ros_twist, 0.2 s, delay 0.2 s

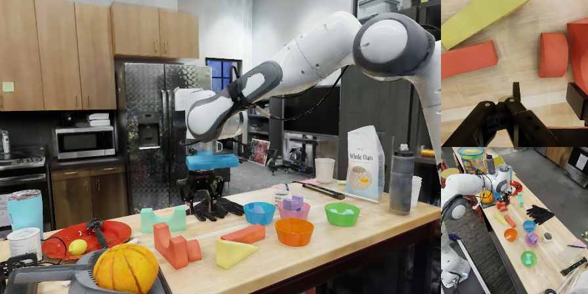R 599 178 124, -1 3 -100, 35 94 3, 54. Camera -79 663 440, 76 -63 -15, -64 -77 -2

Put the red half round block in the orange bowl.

twist: {linear: {x: -0.002, y: 0.041, z: -0.025}, angular: {x: 0.01, y: 0.00, z: 0.02}}
gripper: {position: 0.054}
